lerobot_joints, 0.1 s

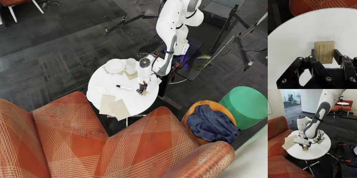R joints 10 33 -5 -123 4 153 93, 548 41 45, -5 0 -100, 100 -5 -5, 48. Camera 1084 396 1027, -43 -36 -83, -64 77 -1
{"j1.pos": 9.5, "j2.pos": 32.6, "j3.pos": -4.9, "j4.pos": -122.7, "j5.pos": 4.4, "j6.pos": 152.6, "j7.pos": 93.2, "grip.pos": 57}

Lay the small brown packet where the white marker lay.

{"j1.pos": 9.3, "j2.pos": 26.6, "j3.pos": -4.9, "j4.pos": -132.2, "j5.pos": 4.6, "j6.pos": 159.2, "j7.pos": 91.8, "grip.pos": 9}
